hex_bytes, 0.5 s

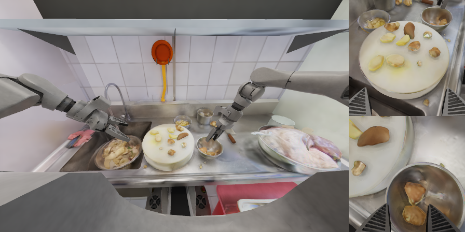R 234 469 440, -34 94 -1, 84 31 44, 61. L -256 358 392, 56 78 27, 43 0 -90, 119. Base. Camera 617, 0 55 84, 100 1 0

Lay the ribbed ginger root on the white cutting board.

55393471A87C6D7A977A580080080080080080002A800800800
